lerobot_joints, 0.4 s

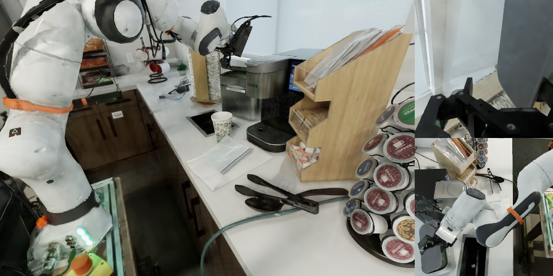R joints 5 30 24 -89 12 164 -109, 771 373 588, 57 51 -65, -62 -25 -74, 88. Camera 199 -551 762, 34 80 -49, 90 -43 -10
{"j1.pos": 5.3, "j2.pos": 29.8, "j3.pos": 23.9, "j4.pos": -89.0, "j5.pos": 12.4, "j6.pos": 164.0, "j7.pos": -108.7, "grip.pos": 100}

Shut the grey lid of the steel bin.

{"j1.pos": 5.6, "j2.pos": 30.4, "j3.pos": 23.7, "j4.pos": -88.1, "j5.pos": 12.2, "j6.pos": 163.7, "j7.pos": -108.5, "grip.pos": 99}
